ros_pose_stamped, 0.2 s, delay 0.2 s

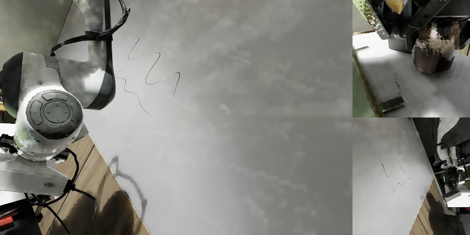R 342 -13 91, 23 57 -79, 91 -42 -3, 66. Camera 146 -447 510, 84 49 -25, 54 -65 53
pose: {position: {x: 0.3422, y: -0.0126, z: 0.0907}, orientation: {x: -0.799, y: -0.507, z: -0.264, w: 0.187}}
gripper: {position: 0.0661}

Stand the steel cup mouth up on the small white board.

pose: {position: {x: 0.3424, y: -0.0161, z: 0.0899}, orientation: {x: -0.802, y: -0.507, z: -0.261, w: 0.181}}
gripper: {position: 0.0255}
